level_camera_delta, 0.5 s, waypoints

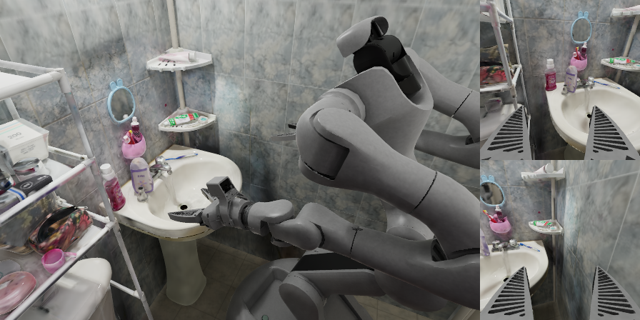R 173 571 1041, -72 35 60, 63 -2 78, 119. L -153 586 631, -72 38 58, 62 -1 78, 119. Base. Camera 775, 0 56 83, 100 0 0

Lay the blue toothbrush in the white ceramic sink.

R500500500 L500500500500500500499 B509513480
